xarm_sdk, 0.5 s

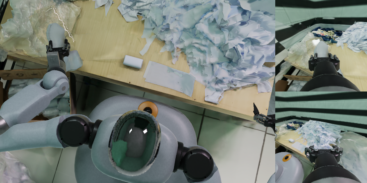R 305 -442 614, 75 33 -57, 40 -92 0, 102. L 380 455 458, 75 30 -60, 35 -94 -3, 56. Camera -53 -19 2115, 17 5 -98, 26 -97 0
right.set_servo_cartesian([305.4, -442.4, 613.8, 179.7, -55.3, 23.8])
right.set_gripper_position(850)
left.set_servo_cartesian([380.4, 454.7, 458.5, -176.8, -53.3, 17.9])
left.set_gripper_position(464)

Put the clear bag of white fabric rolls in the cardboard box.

left.set_servo_cartesian([254.8, 513.6, 449.6, -184.4, -50.4, 55.8])
left.set_gripper_position(129)
